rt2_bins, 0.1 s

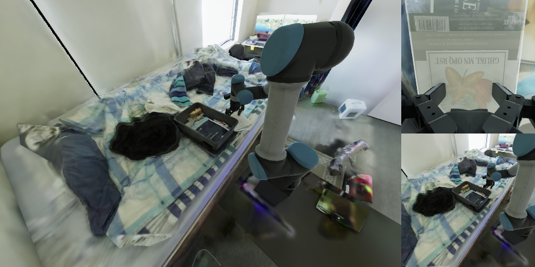R 450 -188 67, -7 -3 -100, -32 -95 5, 70. Camera 63 505 769, 48 -44 -76, -70 -71 -4

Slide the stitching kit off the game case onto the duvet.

0 126 128 128 128 128 128 45
